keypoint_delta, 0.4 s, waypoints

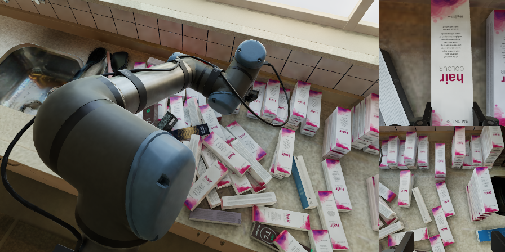R 434 367 85, 16 88 44, 94 -1 -33, 88. L 175 734 536, 7 96 25, 97 0 -25, 45. Camera 791, 1 87 50, 100 -1 0

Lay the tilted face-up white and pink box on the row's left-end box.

L500502500512500496488501500
